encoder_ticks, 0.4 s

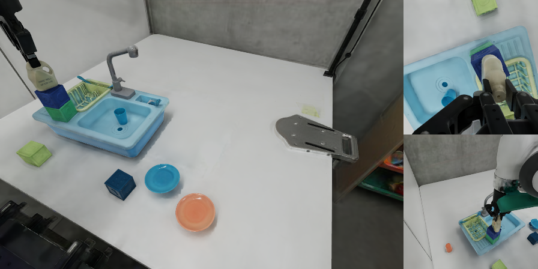R joints 6 13 23 -122 -6 132 50, 491 266 291, -3 -1 -100, 28 96 -2, 22. Camera 205 -344 543, 64 27 -72, 40 -91 2
2116,2198,2309,657,1979,3548,2612,22

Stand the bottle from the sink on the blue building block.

2115,2195,2308,642,1977,3576,2614,0
